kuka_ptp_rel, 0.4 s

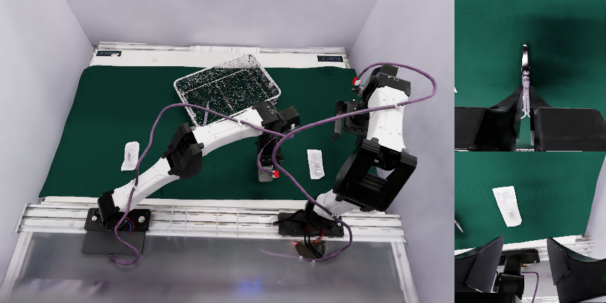R joints -23 84 73 -69 -3 -13, 236 -405 147, 18 -2 -98, -17 -99 -1, 64. L joints -63 155 150 -81 18 116, 227 -188 20, -24 -19 -95, -3 98 -19, 9. Camera -185 -47 869, 45 1 -89, 3 -100 0

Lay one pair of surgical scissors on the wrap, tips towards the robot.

R: GRIP(64.2)
L: PTP_REL {A1 -0.06, A2 0.22, A3 0.56, A4 -0.30, A5 0.01, A6 -0.07}
L: GRIP(0.0)
